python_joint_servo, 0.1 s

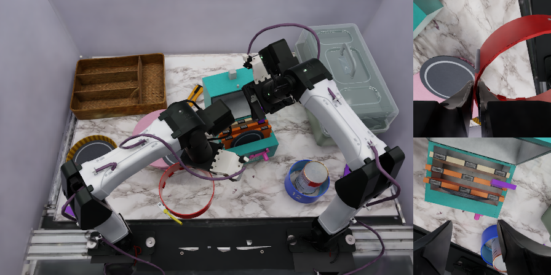R joints 28 97 104 -69 -3 -3, 324 -122 240, 39 27 -88, 53 -85 -3, 57. L joints -56 92 96 -83 10 57, 171 64 210, -3 -23 -97, -92 39 -6, 4. Camera -156 38 956, 48 0 -88, -1 -100 -1
right.servo_j([0.490, 1.687, 1.820, -1.205, -0.045, -0.046])
right.gripper.move(0.057)
left.servo_j([-0.977, 1.612, 1.672, -1.455, 0.168, 0.988])
left.gripper.move(0.004)

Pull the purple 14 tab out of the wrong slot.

right.servo_j([0.439, 1.681, 1.719, -1.045, 0.068, 0.117])
right.gripper.move(0.058)
left.servo_j([-1.158, 1.716, 1.713, -1.460, 0.180, 1.204])
left.gripper.move(0.000)
